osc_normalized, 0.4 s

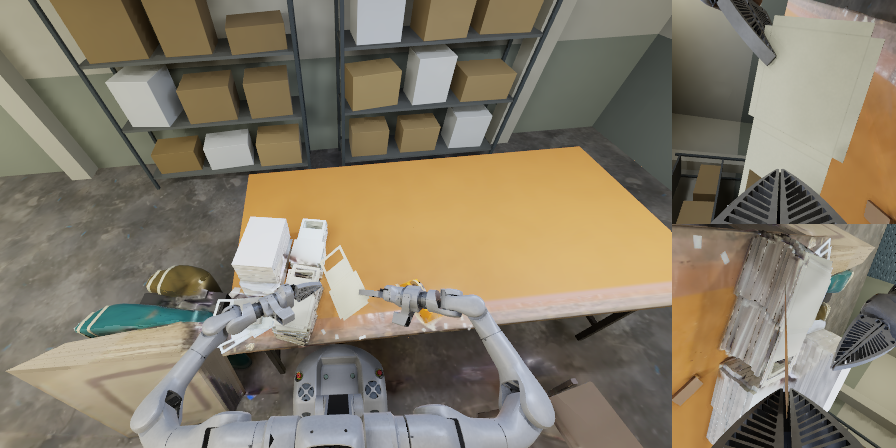R 478 -118 294, 40 78 -48, -22 59 78, 2. L 523 55 284, 48 -85 -22, -26 10 -96, 0. Camera -42 -29 1333, 64 0 -77, -3 -100 -3

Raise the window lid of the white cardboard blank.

[0.009, -0.132, 0.089, -0.151, -0.013, 0.111, 1.00, 0.131, -0.145, -0.054, 0.011, -0.107, -0.148, 1.00]
